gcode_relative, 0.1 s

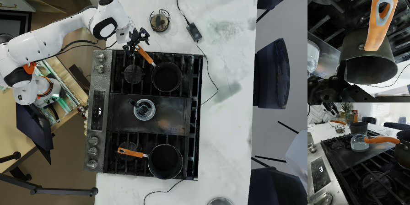R 600 -274 249, 7 -53 -84, 99 12 0, 82. Camera 447 -565 1469, 2 3 -100, 78 -62 0

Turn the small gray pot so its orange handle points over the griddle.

G91 G1 X1.4 Y-7.9 Z-12.6 A0.0 B0.1 C-0.1 S69.7
